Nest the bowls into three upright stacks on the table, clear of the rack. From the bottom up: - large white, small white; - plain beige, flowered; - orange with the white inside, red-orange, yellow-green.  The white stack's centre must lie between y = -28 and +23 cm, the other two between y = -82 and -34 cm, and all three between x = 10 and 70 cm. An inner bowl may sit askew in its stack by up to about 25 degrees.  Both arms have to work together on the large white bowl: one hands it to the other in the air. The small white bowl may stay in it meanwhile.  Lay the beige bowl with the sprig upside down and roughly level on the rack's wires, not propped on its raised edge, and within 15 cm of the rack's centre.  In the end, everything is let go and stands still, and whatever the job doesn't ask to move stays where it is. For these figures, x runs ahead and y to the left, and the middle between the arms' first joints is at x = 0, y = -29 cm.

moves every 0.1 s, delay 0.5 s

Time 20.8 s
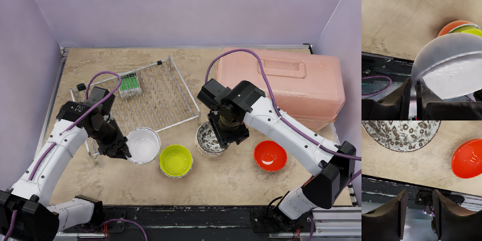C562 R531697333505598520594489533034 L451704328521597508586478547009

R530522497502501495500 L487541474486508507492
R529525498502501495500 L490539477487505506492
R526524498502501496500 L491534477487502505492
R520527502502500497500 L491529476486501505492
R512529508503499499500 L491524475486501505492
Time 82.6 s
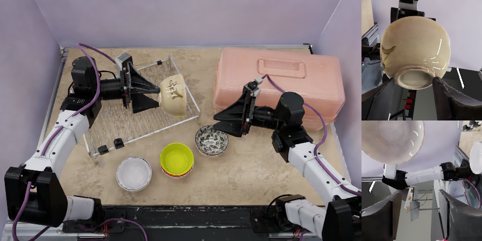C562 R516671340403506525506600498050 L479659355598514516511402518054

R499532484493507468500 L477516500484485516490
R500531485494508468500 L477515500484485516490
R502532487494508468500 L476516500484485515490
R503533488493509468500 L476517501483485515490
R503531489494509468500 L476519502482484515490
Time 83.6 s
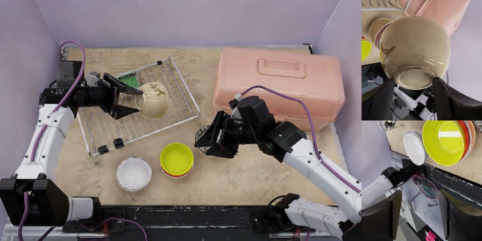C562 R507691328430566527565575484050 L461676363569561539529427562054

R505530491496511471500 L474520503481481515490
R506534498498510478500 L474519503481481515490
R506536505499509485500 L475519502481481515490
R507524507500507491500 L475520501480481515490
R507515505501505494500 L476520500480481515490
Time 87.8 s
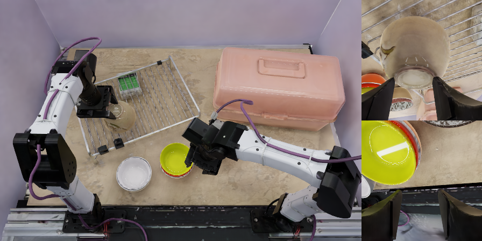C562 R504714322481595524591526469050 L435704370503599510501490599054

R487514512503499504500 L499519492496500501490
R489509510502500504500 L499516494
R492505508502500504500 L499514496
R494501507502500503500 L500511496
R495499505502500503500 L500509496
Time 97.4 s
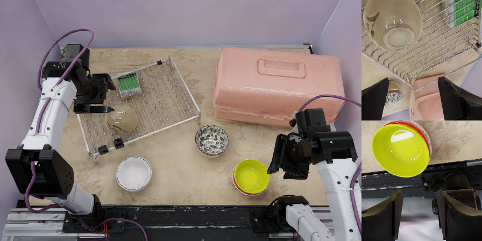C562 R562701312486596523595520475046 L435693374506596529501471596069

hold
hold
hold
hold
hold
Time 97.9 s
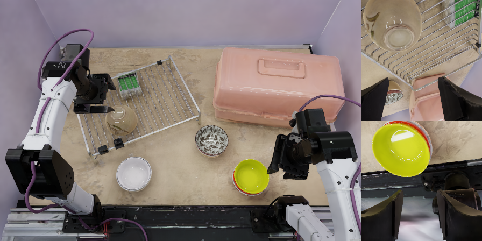C562 R562701312485596523595520475046 L435693374506596529501471596069

hold
hold
hold
hold
hold
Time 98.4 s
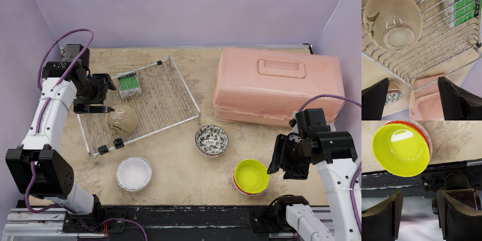C562 R562701312485596523595520475046 L435693374506596529501471596069

done
